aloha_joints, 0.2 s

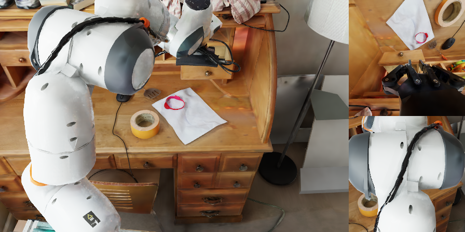R joints -37 12 16 -117 14 153 -34, 643 -239 273, 43 0 -90, 0 100 0, 29. Camera -277 -248 957, 68 6 -73, 9 -100 0
[-0.647, 0.210, 0.273, -2.044, 0.243, 2.669, -0.595, 0.34]

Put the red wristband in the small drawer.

[-0.607, 0.232, 0.262, -2.205, 0.219, 2.854, -0.490, 0.35]
